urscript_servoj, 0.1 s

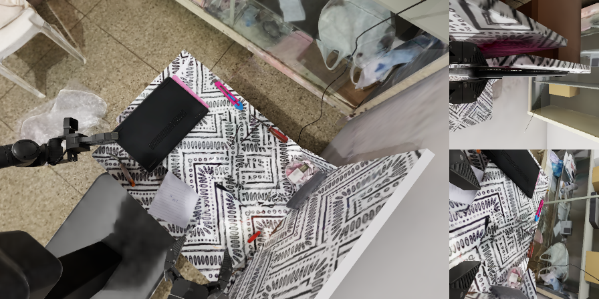R joints 69 -10 -47 -158 -33 35 27, 260 -342 214, 76 22 -61, 28 -96 -1, 108. L joints 12 38 -32 -76 103 15 -50, 331 147 13, 68 -73 0, 0 0 100, 21. Camera 388 -315 861, 15 11 -98, 55 -83 0
servoj([1.2005, -0.1728, -0.8185, -2.7543, -0.5793, 0.6194, 0.4736]) # right
rq_move(0) # right
servoj([0.2174, 0.6718, -0.5559, -1.3218, 1.8006, 0.2603, -0.8696]) # left
rq_move(205) # left

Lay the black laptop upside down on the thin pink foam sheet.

servoj([0.2183, 0.6770, -0.5475, -1.3140, 1.8134, 0.2591, -0.8752]) # left
rq_move(169) # left
